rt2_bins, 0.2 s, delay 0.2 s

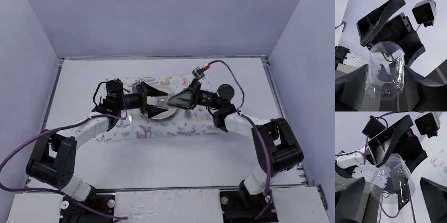R 308 -19 250, 22 97 11, 47 0 -88, 89. L 308 6 247, 23 -96 -14, 52 0 86, 57. Camera -164 11 949, 52 -2 -85, -3 -100 1

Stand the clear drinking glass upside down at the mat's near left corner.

0 128 111 128 128 128 127 1 129 142 119 146 129 127 210
